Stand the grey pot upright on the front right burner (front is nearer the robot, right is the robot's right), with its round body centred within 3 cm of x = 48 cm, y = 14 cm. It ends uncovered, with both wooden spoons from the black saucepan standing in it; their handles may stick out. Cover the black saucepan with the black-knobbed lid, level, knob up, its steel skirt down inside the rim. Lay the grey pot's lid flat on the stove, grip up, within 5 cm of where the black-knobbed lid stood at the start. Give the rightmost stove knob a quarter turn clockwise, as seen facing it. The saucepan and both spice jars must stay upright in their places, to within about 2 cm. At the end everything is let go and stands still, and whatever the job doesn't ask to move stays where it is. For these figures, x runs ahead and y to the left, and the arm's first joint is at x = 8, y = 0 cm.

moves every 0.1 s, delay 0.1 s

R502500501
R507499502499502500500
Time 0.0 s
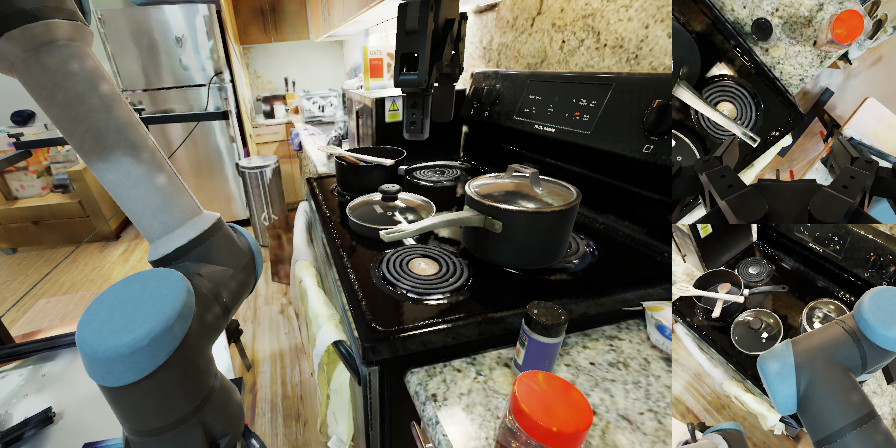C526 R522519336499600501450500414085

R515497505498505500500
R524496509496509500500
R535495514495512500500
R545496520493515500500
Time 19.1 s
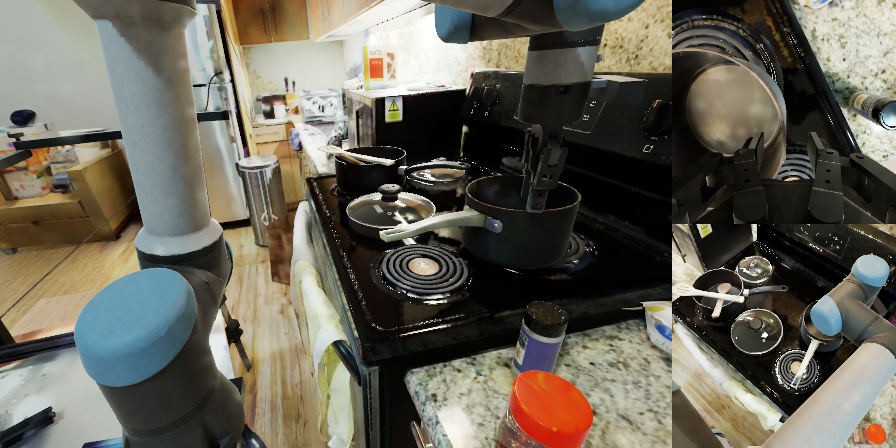C526 R570555365500600500468500405040

R498524501
R499513501
R499507501
R500504501
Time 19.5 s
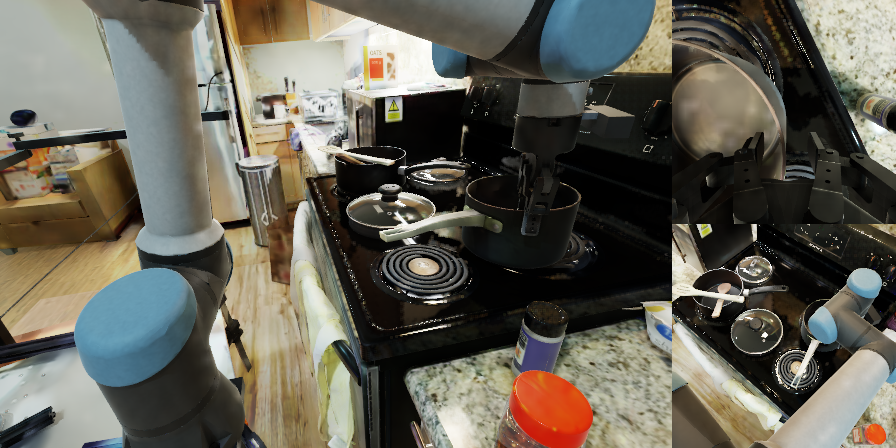C526 R570563365500600500468500405040

hold
hold
hold
hold
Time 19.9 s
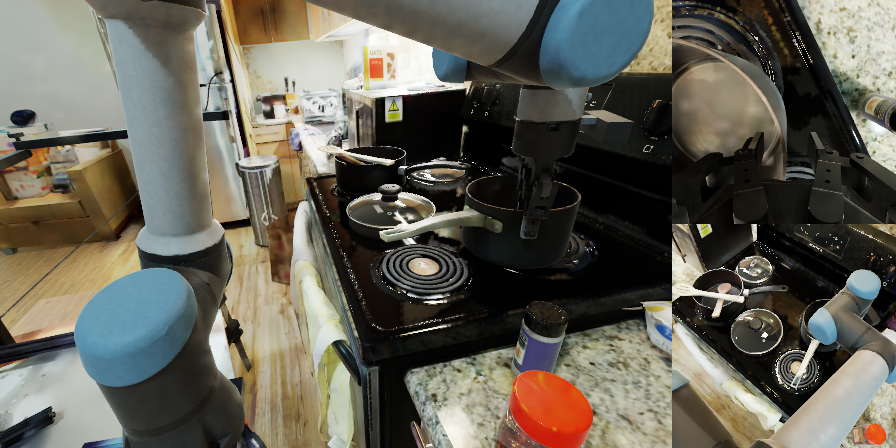C526 R570564365500600500468500405040

R500498500
R500498500
R500498500
R500498500
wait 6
R500500500500500500460
R500500500500500500460
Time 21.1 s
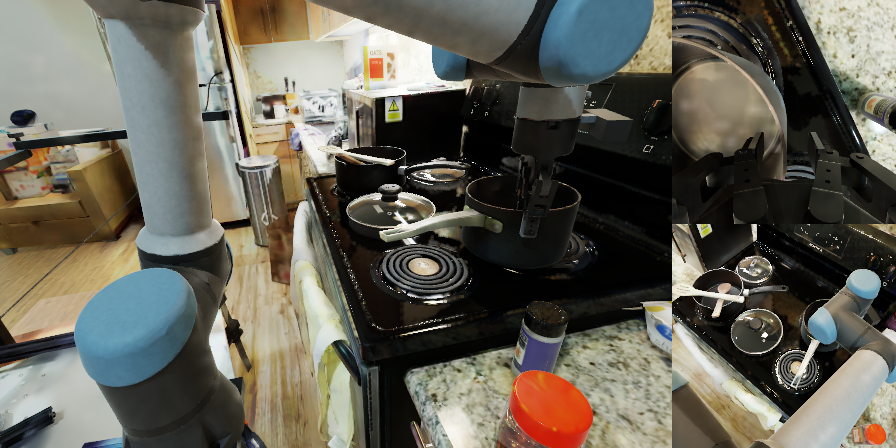C526 R569563365500600500468500405040

R500500500500500500460
hold
R500500500500500500472
R500500500500500500485
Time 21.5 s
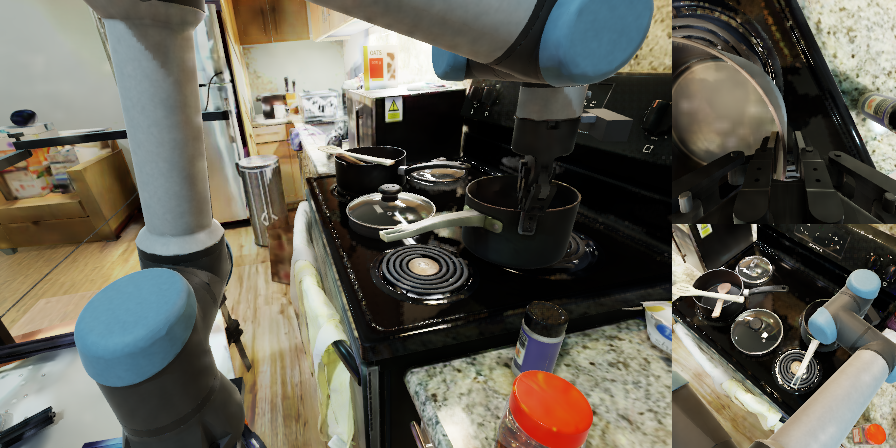C526 R569563365500600500468500405010

R500500500500500500495
R500500500500500500495
R497494498500499500495
R493488497501498500495
R481480492501495500495
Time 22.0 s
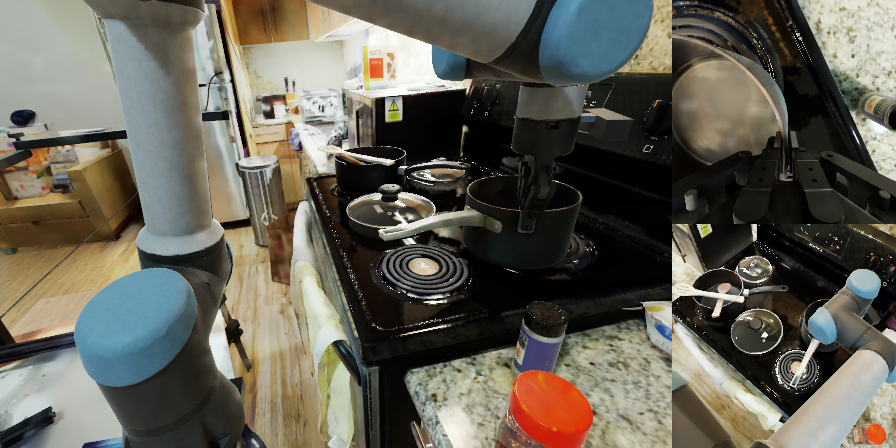C526 R569563365500600500468500405005

R471474488501492500495
R461470485501490500495
R456469483501488500495
R453468482501488500495
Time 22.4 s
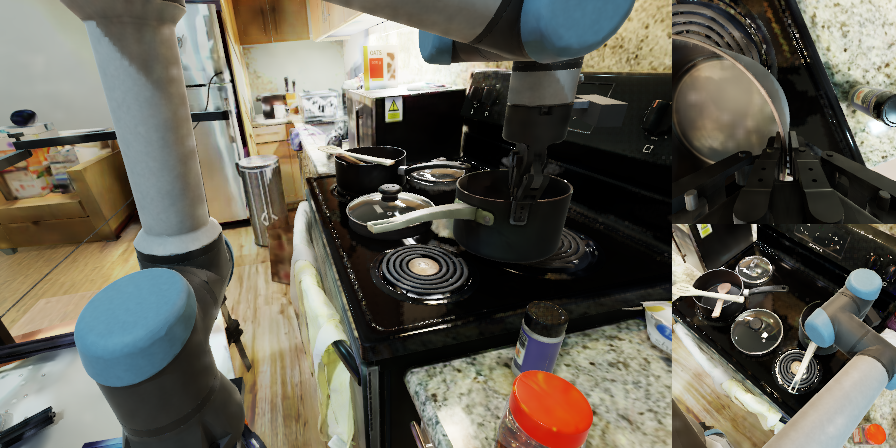C526 R563557363500600501473501404005

R451468482502487500495
R462476486501490500495
R474484490501493500495
R485491494501496500495
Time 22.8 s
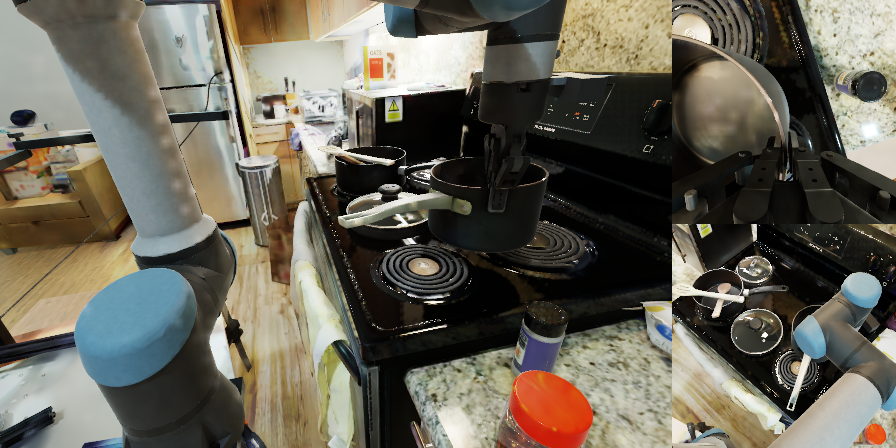C526 R553550359500600502483502401005

R492496496
R496498498
R498499499
hold
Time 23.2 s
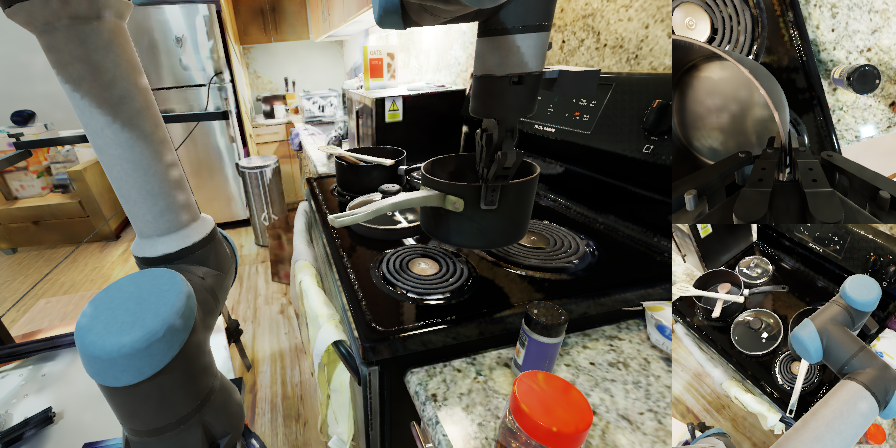C526 R550548358500600502485502401005

hold
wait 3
R490509495500498500495
R465528485500494500495
R440547477501490500495
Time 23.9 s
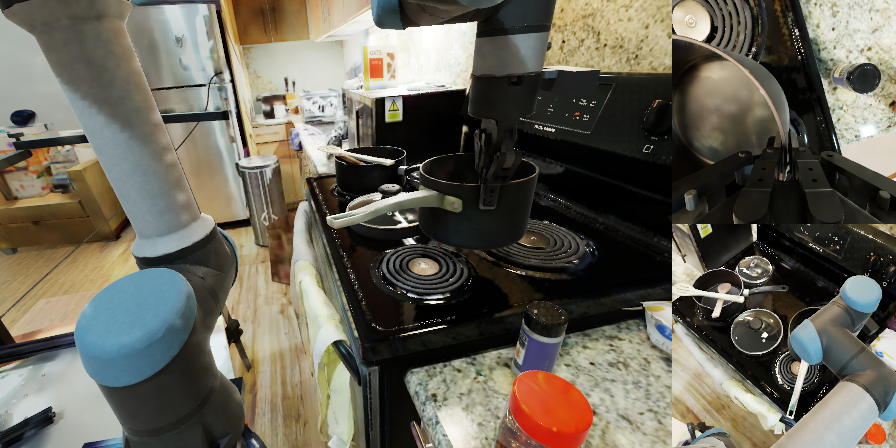C526 R549549357500600503486502401005

R434553476501489500495
R446543481501491499495
R464529488500494499495
R480516494500497499495
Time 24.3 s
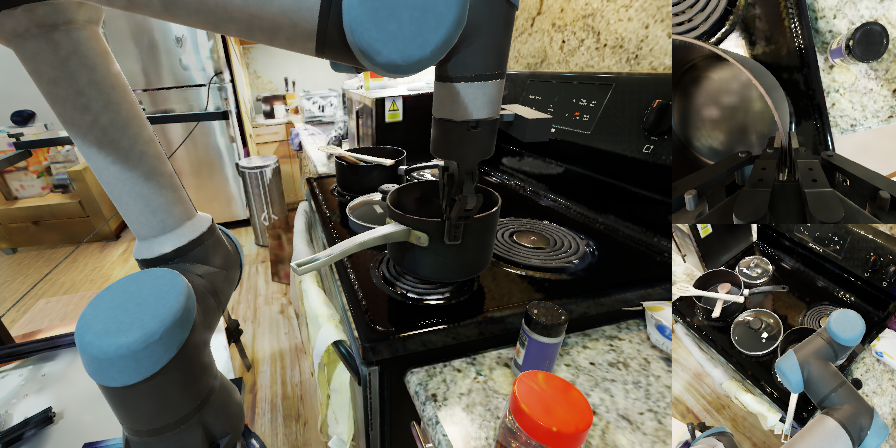C526 R535560352499600503494503400005

R491508497
R496504499
R499502499
hold
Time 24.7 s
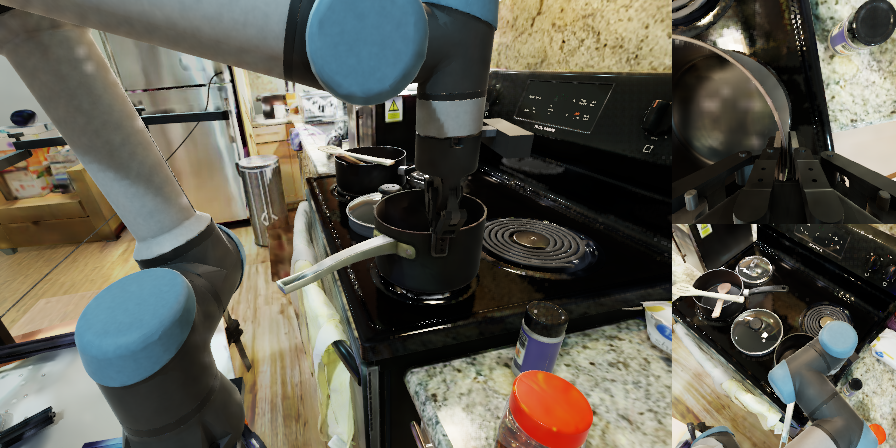C526 R531563351500600503496503400005

hold
hold
R501499500500500500535
R501499500500500500535
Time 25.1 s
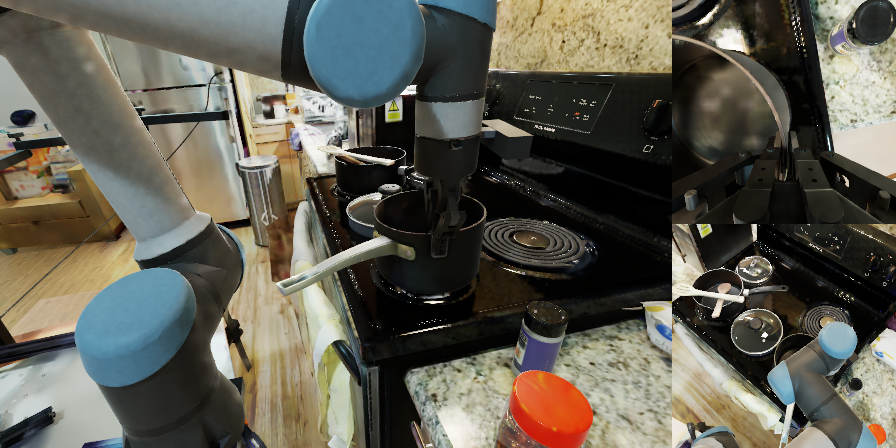C526 R531563351500600503496503400005

R501499500500500500535
R501499500500500500535
R500485500500500501524
R500472500500500501511
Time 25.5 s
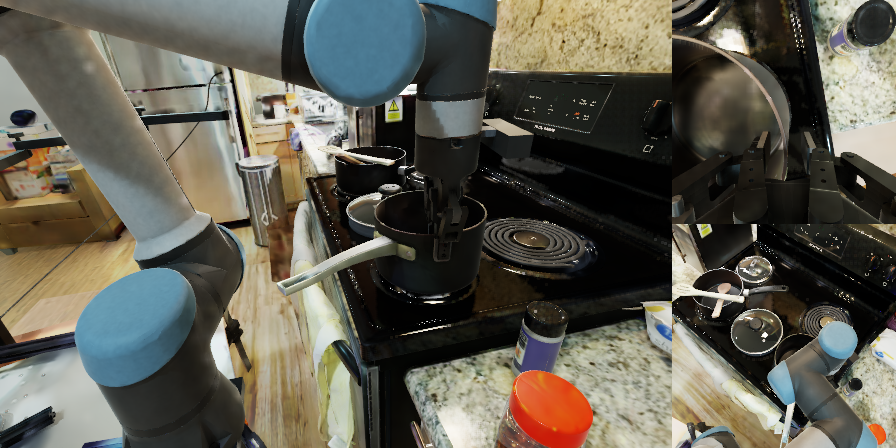C526 R532563351500600503496503400035

R499459508500497501500
R499450515500493500500
R498448529500487500500
R497450540500482500500
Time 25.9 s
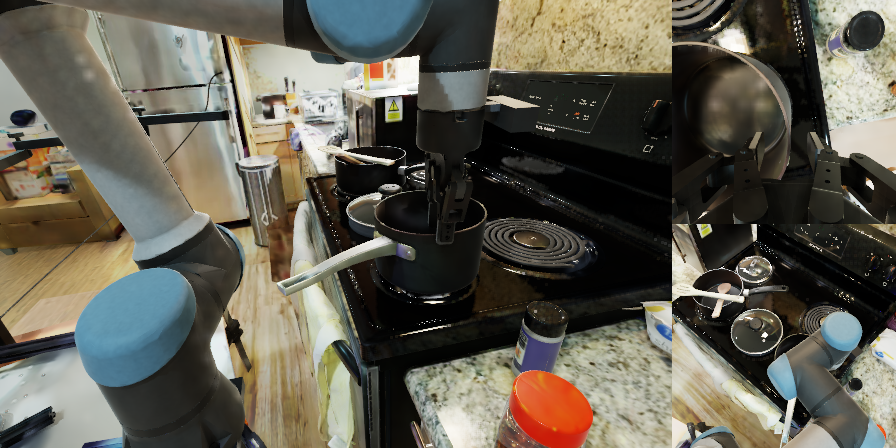C526 R532554352500600503498503400040

R496452548500478500500
R496454553500476500500
R496466542500481500500
R497477530500486500500
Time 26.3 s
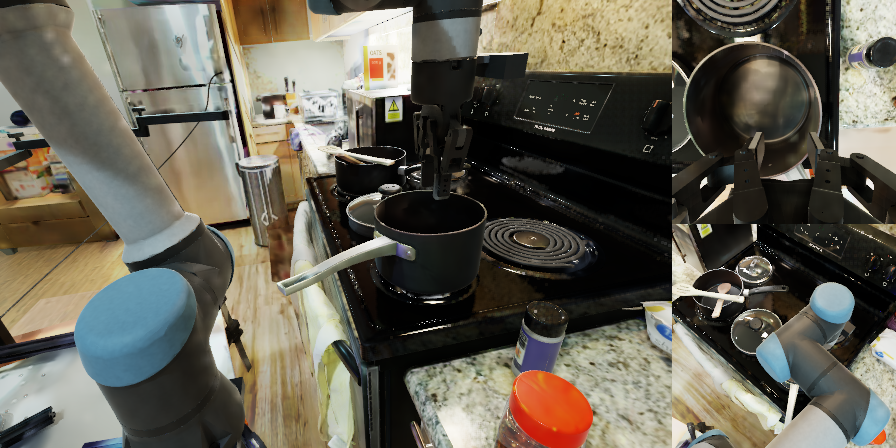C526 R532542362500600503514503401040

R497488518500492500500
R498495509500496500500
R498498505
R499500503
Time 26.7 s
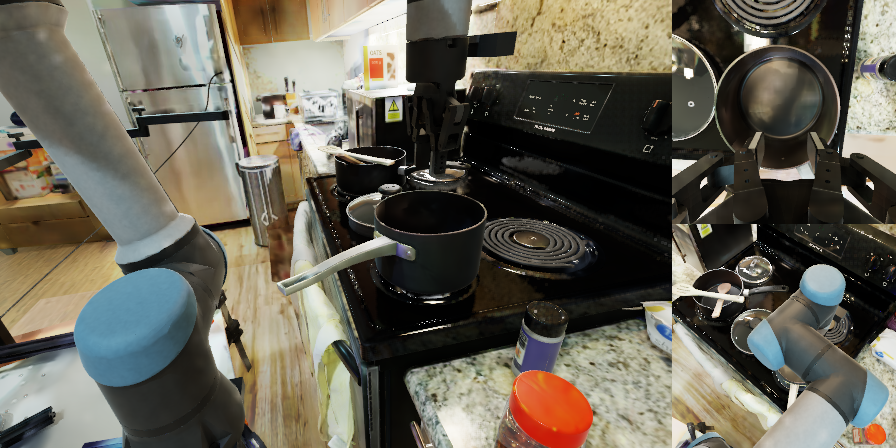C526 R531538368500600503523503403040

R499501502
hold
hold
hold
